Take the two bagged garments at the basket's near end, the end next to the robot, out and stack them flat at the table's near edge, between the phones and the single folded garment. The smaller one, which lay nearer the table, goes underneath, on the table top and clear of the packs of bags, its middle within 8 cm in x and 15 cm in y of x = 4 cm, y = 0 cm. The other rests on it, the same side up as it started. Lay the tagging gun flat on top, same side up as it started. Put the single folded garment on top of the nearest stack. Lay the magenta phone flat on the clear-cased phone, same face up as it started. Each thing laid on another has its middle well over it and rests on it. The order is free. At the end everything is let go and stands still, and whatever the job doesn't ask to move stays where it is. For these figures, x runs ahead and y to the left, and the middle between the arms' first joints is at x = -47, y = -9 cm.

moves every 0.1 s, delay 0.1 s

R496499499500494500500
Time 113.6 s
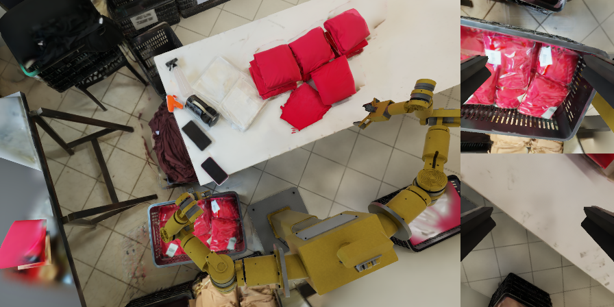C580 R666829356489597521549487586091e722783339 L457854247504600500593496537092e430808209

R492498498501488499500
R485496498502481498500
R479495496502474498500e499485502
R476494495502471498500e500483502
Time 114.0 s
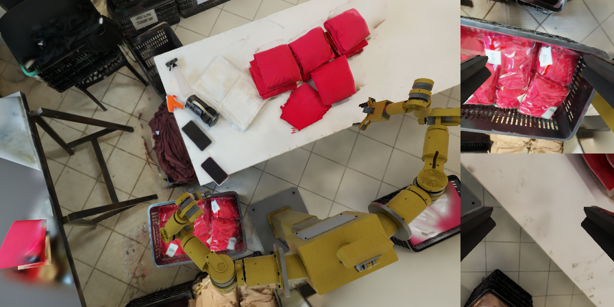C580 R659828354485597519521484597091e720782340 L457854247504600500593496537092e430808209

R480492498502471497500
R475493498503471498494
R472496497504470498494
R469498498507471498481e485493503
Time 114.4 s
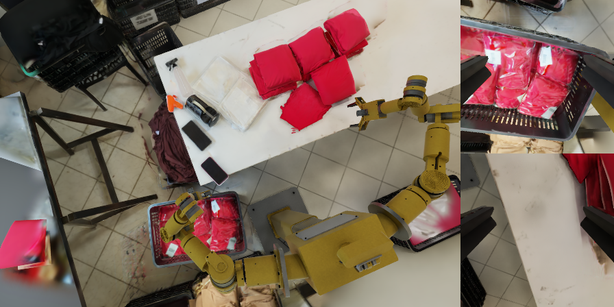C580 R649826353482597516475480595086e715778341 L457854247504600500593496537092e430808209

R466500499508472498484e485493503
R467500500510472498473
R466502500510474499482
R475502500507481499482
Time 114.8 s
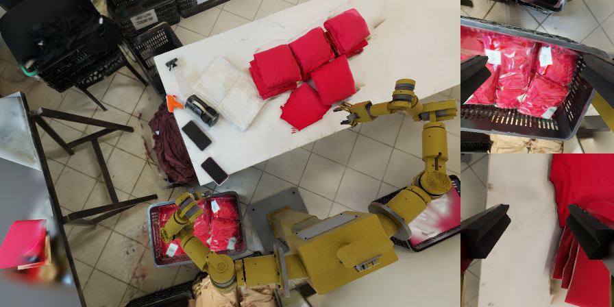C580 R635826354476595521438469572053e709777342 L457854247504600500593496537092e430808209

R483502499505487499492
R491501499503493500495
R498500499
hold
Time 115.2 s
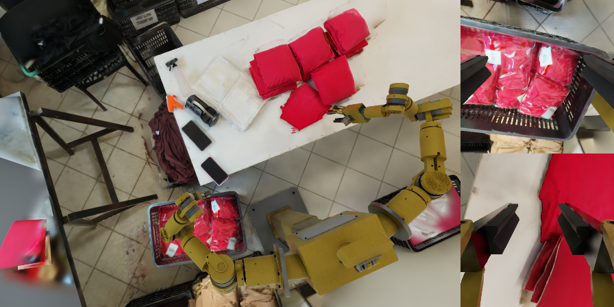C580 R630826353474594523430466562046e705778343 L457854247504600500593496537092e430808209

hold
R496508505498500498500
R492516512496500495500
R491520511495500495500
R491520509496499497500
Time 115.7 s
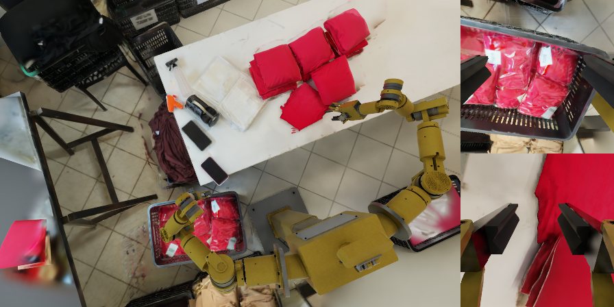C580 R627831358479596520429471564046e702779343 L457854247504600500593496537092e430808209

R494517506
R497516503
R498515502
R498514501
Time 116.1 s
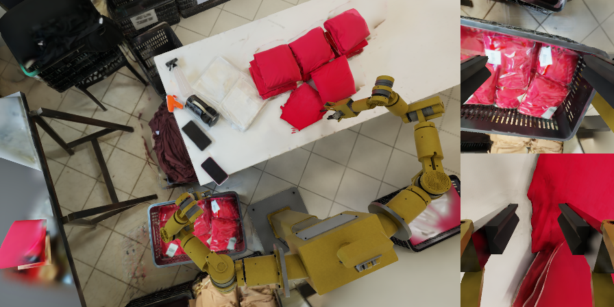C580 R625838360480596518428473564046e700782342 L457854247504600500593496537092e430808209

R499508500499500499460
R501503499499500499460
R500501499500500500467
R500500500500500500485
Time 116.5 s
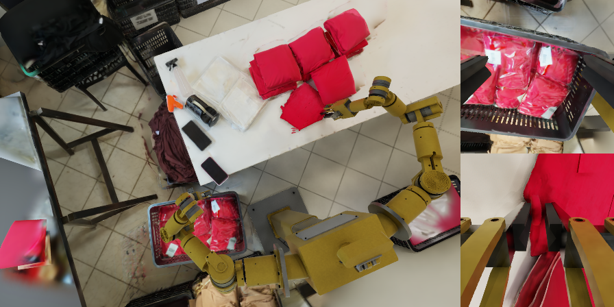C580 R625840360480597517428474564009e700783342 L457854247504600500593496537092e430808209

R501500500500500500491
R500500500500500500491
R500500500500500500491
hold
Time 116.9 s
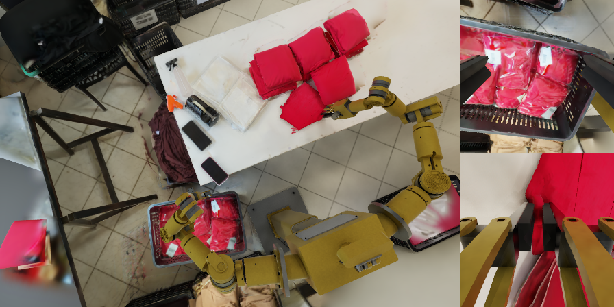C580 R625840360481597517427474564009e700783342 L457854247504600500593496537092e430808209

hold
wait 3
R489499492
R479497485
R469495477
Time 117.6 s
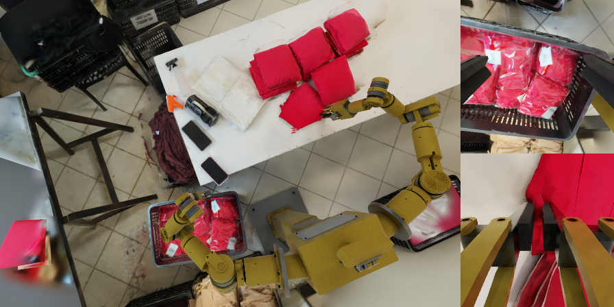C580 R621840358481597518429474565009e695783341 L457854247504600500593496537092e430808209

R462494473
R461483476502501501491
R463473479504504502491
R468457489508507504491
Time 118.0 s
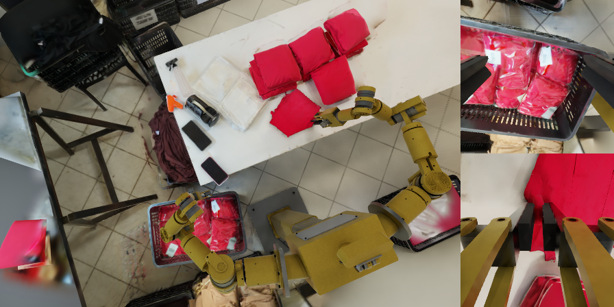C580 R607834348481596521431472567009e679779339 L457854247504600500593496537092e430808209

R473445497511509504491
R474437503516508505491
R474434504519507505491
R476434508520507504491
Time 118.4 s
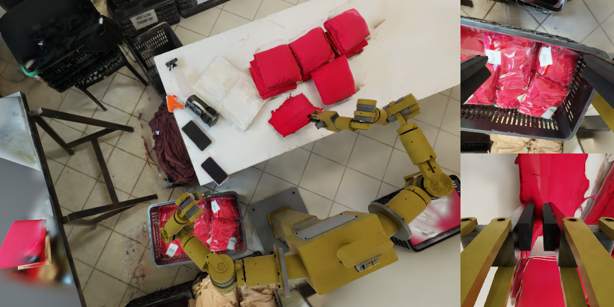C580 R597810350480588544444453568009e664765335 L457854247504600500593496537092e430808209

R477433512520506504491e476448481
R482433517518506503491e485448482
R489433524517506502491
R493436528515505501491
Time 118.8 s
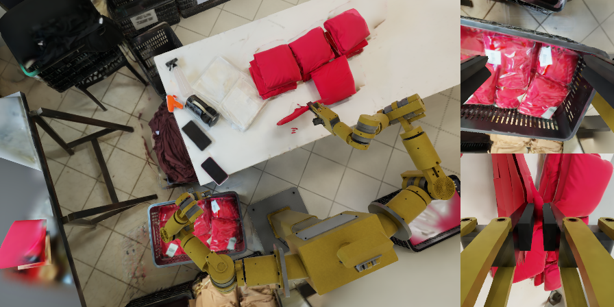C580 R591782358483572568453434559009e656746328 L457854247504600500593496537092e430808209

R497439531513505501491
R502442536510503501491
R506445540508501501491
R511450544506501501491
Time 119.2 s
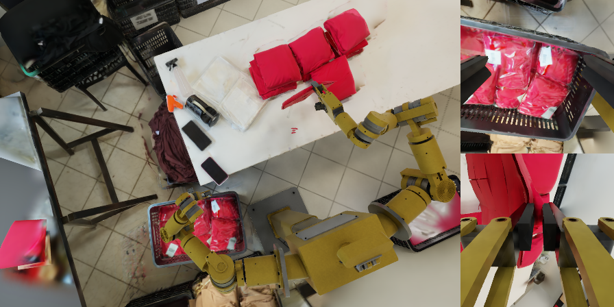C580 R590758373485560579456425549009e658734324 L457854247504600500593496537092e430808209

R513454544505500500491
R511465534504500501491
R508476523
R504488511
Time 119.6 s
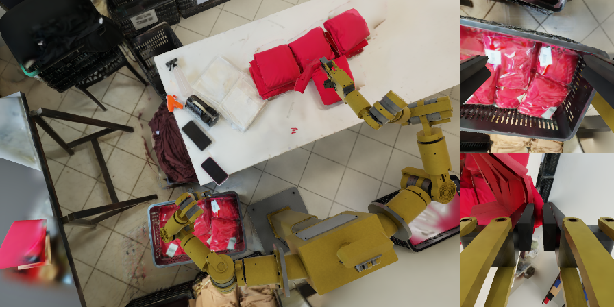C580 R594743388484555582456422544009e663728324 L457854247504600500593496537092e430808209

R501496502
R500499500
hold
hold
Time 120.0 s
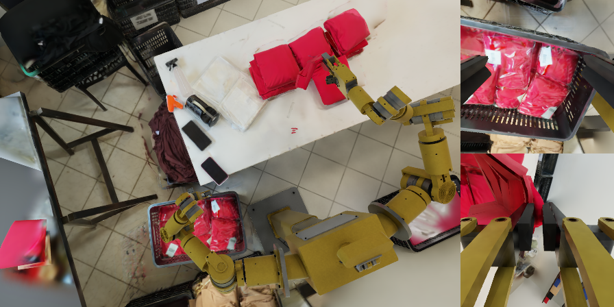C580 R594742389484555582456422544009e664727324 L457854247504600500593496537092e430808209

hold
hold
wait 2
R505500513502498499491
R510500524503497498491
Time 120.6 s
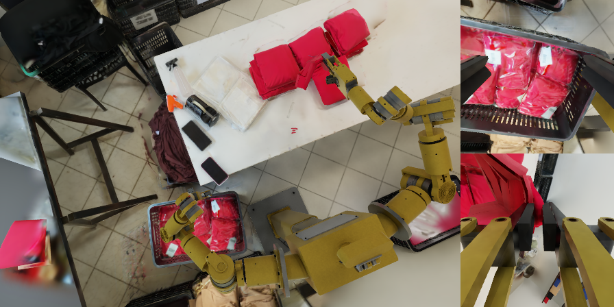C580 R594741390483554582455421542009e666728325 L457854247504600500593496537092e430808209

R519500539502496497491
R522500549503493496491
R528502552503494496491
R530505552503494496491
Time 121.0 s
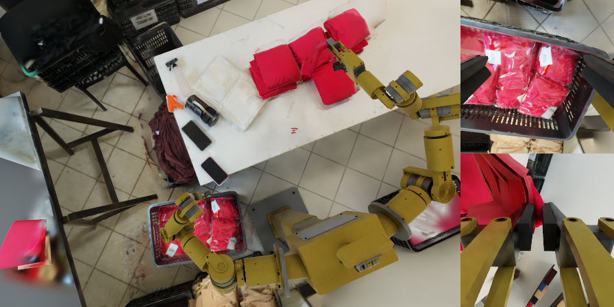C580 R602740408478551583446422533009e678732332 L457854247504600500593496537092e430808209

R534515540502495496491
R538525528500497496491
R539528513499498496491
R542528502498500497491
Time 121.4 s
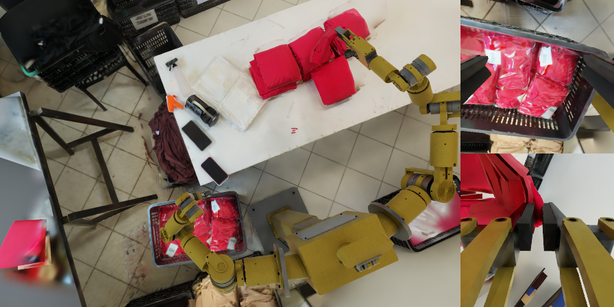C580 R615748420475551582439425528009e693739338 L457854247504600500593496537092e430808209

R541526491497502498491
R540524484497504498491
R537521480496505498491
R536521478495506499491
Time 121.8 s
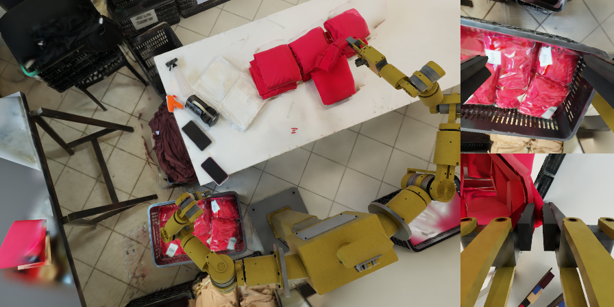C580 R631759413480556580438429534009e705743340 L457854247504600500593496537092e430808209

R533522476494508499491
R531522474492510499491
R525523472491511500491
R520525471490512501491
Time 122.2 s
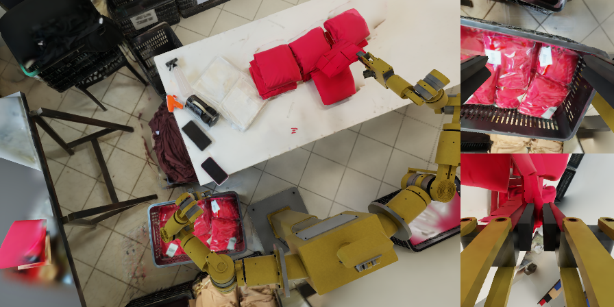C580 R645769402492566575445435552009e708743339 L457854247504600500593496537092e430808209

R514529471489513502491
R510532471489513502491
R504532474489511502491
R500532476489510503491
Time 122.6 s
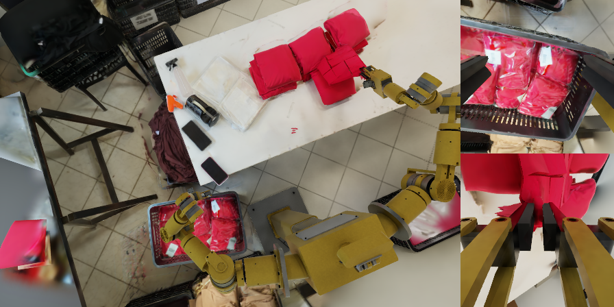C580 R650782390503577564460443571009e703744340 L457854247504600500593496537092e430808209

R498531478490509503491
R495530480491508502491
R494530480492508502491
R493530480492508502491e494505501
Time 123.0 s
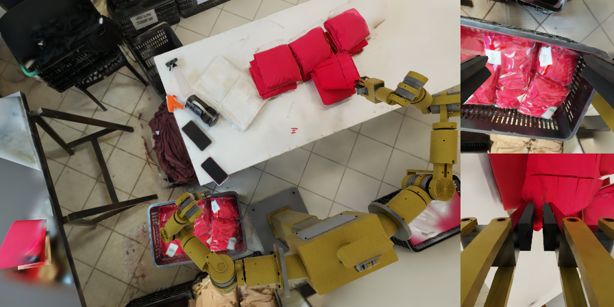C580 R649794381508585552474451583009e698748341 L457854247504600500593496537092e430808209

R494528482492507502491e498502500
R497523485493506502491
R498512492497503501491
R500504498
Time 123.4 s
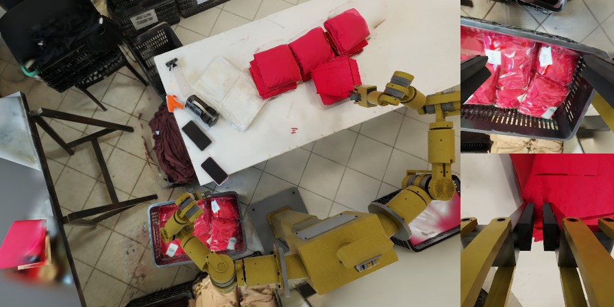C580 R647804375509590543482459589009e697750342 L457854247504600500593496537092e430808209

hold
hold
hold
hold
R500500500500500500523
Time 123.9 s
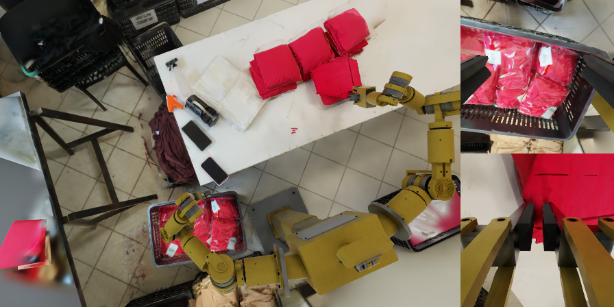C580 R647804375509590543482459589009e696750342 L457854247504600500593496537092e430808209

R500500500500500500523
R500500500500500500519
R500500500500500500505
hold
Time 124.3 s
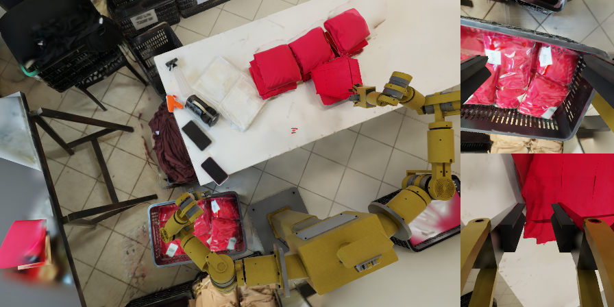C580 R647804375509590543482459589030e696750342 L457854247504600500593496537092e430808209

hold
hold
R501491498
R502481495
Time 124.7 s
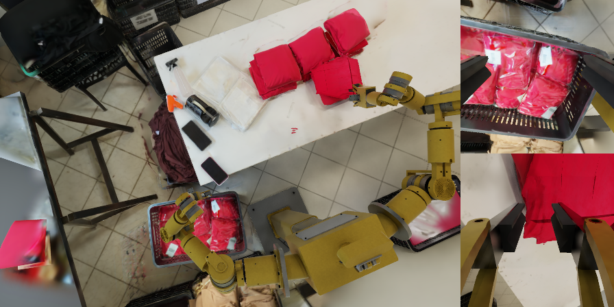C580 R648803374510590543482459590031e697749341 L457854247504600500593496537092e430808209

R503473490499502503505
R504469487498503507505e511476494
R506475483496507513513e527482495
R509480480494511518511
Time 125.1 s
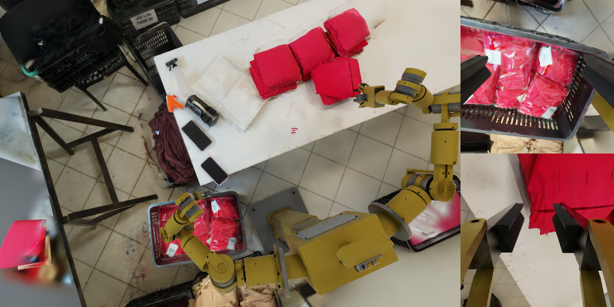C580 R649794369504592539488461591036e699744340 L457854247504600500593496537092e430808209

R510483479493512520518
R511484479493512520513
R510489485495509515512e538499493
R508493491496506510506e531497492
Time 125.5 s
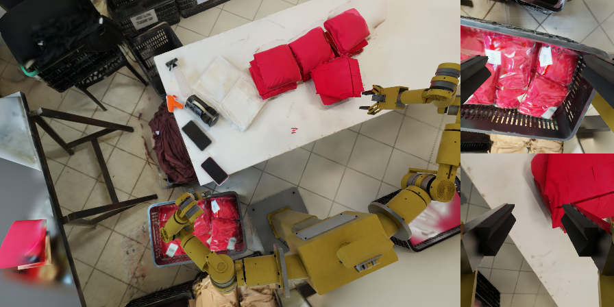C580 R651787359484594530514472595054e713743339 L457854247504600500593496537092e430808209

R505495497498503504500
R502498501
hold
hold
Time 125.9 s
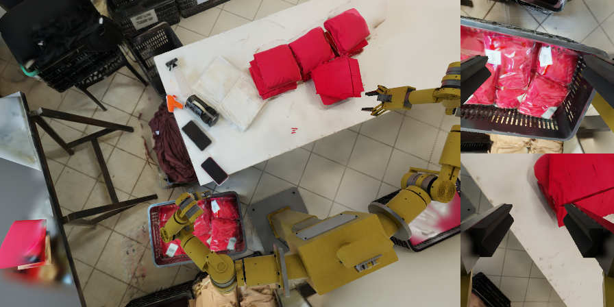C580 R653785358479593529519475595058e720743337 L457854247504600500593496537092e430808209

hold
L500489501502500498500
L499478503505500496500
L500463510509499494500e480473490
L501453514511498493500e476465488
L506460526510491500500
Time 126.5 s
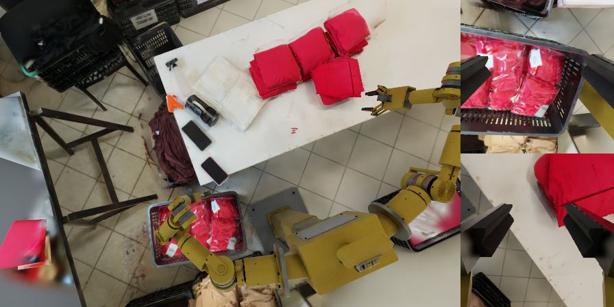C580 R653785358479593529519475595058e720743337 L459841250513599510592484535092e427800211

L520472538509486507500
L532480545507487511500e521466553
L536484549506486513500e532461560
L533486548506486514500
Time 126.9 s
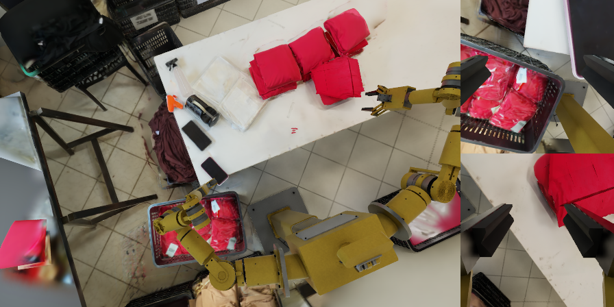C580 R653785358479593529519475595058e720743337 L469832268495598521581492558092e433787226

L535487546505488513500
L529490533503492509500
L522493522502495506500e525474521
L510497511501497503500e509481508
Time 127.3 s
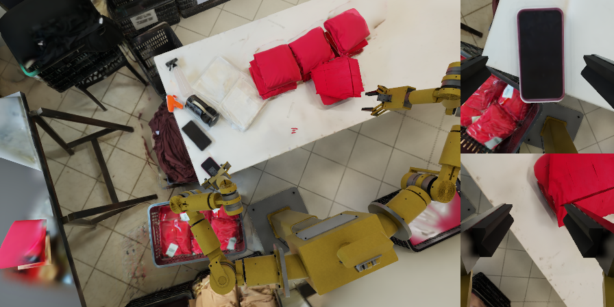C580 R653785358479593529519475595058e720743337 L479828281479595524573499568092e448778243

L499497504
hold
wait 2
L498511499498500498500
L496522499495501495500
